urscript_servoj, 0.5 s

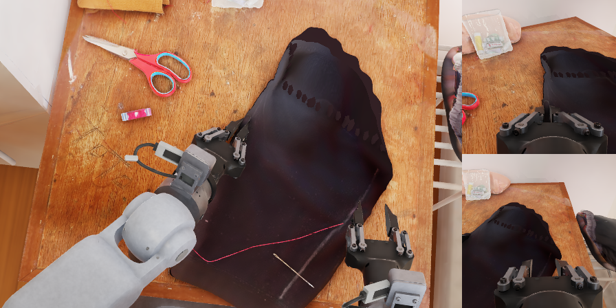R joints -103 48 12 122 38 -10 28, 316 -237 90, 78 2 -63, 2 -100 -1, 39. L joints 66 -76 9 -92 -17 25 -18, 444 -26 17, 72 -33 -61, -42 -91 0, 10. Camera 137 -43 1118, 22 3 -97, 13 -99 0
servoj([-1.8019, 0.8464, 0.2084, 2.1211, 0.6669, -0.1733, 0.4909]) # right
rq_move(144) # right
servoj([1.1590, -1.3196, 0.1643, -1.6024, -0.3002, 0.4345, -0.3196]) # left
rq_move(227) # left

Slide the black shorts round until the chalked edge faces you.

servoj([-1.8429, 0.7048, 0.2601, 2.1248, 0.6773, -0.1291, 0.3530]) # right
rq_move(141) # right
servoj([1.1341, -1.2913, 0.2043, -1.6019, -0.3523, 0.4276, -0.3530]) # left
rq_move(255) # left
